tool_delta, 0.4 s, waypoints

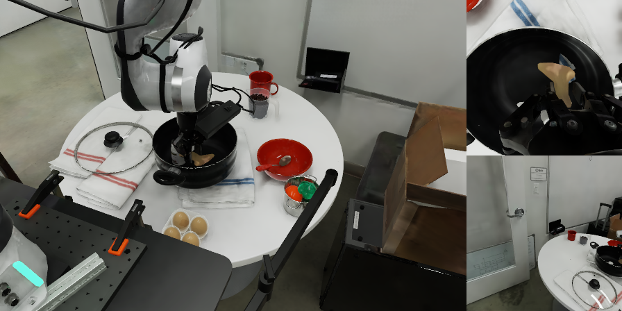R -105 662 716, -2 100 -2, -60 -3 -80, 33. Camera 753, 1 68 73, 100 -1 0

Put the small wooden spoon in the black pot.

R491487544502500501467
